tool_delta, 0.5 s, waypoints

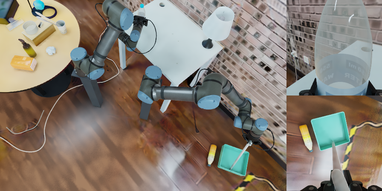R 912 1490 271, 25 94 -22, 77 -33 -55, 15. L 66 1325 1311, 18 29 94, 98 0 -19, 67. Camera 2200, 6 92 40, 100 -6 0

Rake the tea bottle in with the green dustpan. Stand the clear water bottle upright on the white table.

R488431522505496507485 L493500501501500500521
